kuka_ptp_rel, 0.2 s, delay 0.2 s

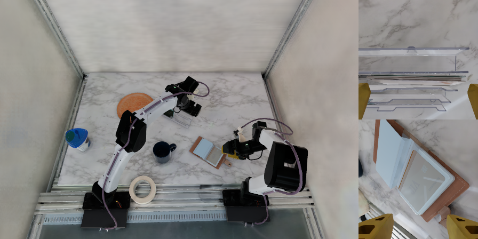R joints -12 84 37 -51 -41 -12, 198 -239 55, 6 65 -75, -7 -75 -66, 49. L joints -40 137 125 -53 -4 -8, 437 -59 98, 36 -23 -90, -53 -85 1, 93. Camera -160 16 970, 51 -3 -86, -2 -100 2

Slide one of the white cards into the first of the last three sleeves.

R: GRIP(50.3)
L: PTP_REL {A1 -0.02, A2 -0.02, A3 0.01, A4 0.04, A5 -0.04, A6 -0.06}
L: GRIP(93.0)
